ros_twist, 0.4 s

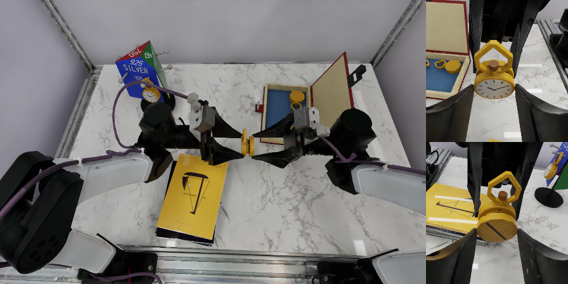R 272 -44 193, 1 100 1, 99 -1 17, 51. L 274 -3 193, 1 -100 0, -100 -1 1, 52. Camera -3 24 704, 48 7 -87, 5 -100 -5

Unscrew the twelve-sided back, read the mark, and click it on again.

right_twist: {linear: {x: 0.000, y: 0.004, z: -0.001}, angular: {x: 0.00, y: 0.00, z: 0.00}}
right_gripper: {position: 0.038}
left_twist: {linear: {x: 0.000, y: 0.000, z: 0.000}, angular: {x: 0.00, y: 0.00, z: 0.00}}
left_gripper: {position: 0.038}
